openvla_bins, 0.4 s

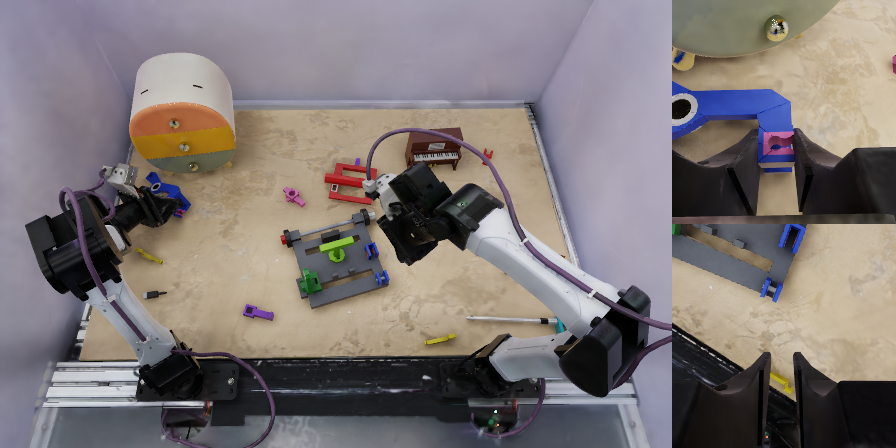R 133 54 868, -28 17 94, 75 -57 33, 19. L -400 -57 1081, 50 -61 62, 84 19 -50, 25. Camera 966, 0 -49 -87

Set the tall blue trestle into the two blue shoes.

121 107 120 116 131 175 50 129 121 110 127 129 127 0
